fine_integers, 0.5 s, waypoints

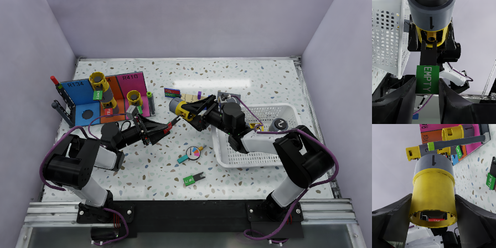R 332 11 173, 63 76 -18, -17 -9 -98, 56. L 261 90 171, 46 -89 1, 17 10 98, 32. Camera -165 19 967, 49 -1 -87, -1 -100 0
33155,1107,17322,-16429,6635,-4447,5599,26089,9002,17136,14745,5187,2258,3156

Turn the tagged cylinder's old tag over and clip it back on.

33156,1107,17322,-16429,6635,-4447,4201,27395,8222,17175,14749,5000,2275,1540
